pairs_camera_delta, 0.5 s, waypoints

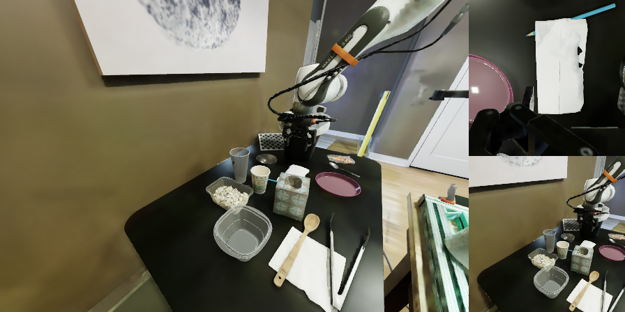R 299 -38 731, 4 89 46, -71 -30 64, 84. Camera 499, -3 -89 -46

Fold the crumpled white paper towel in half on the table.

done
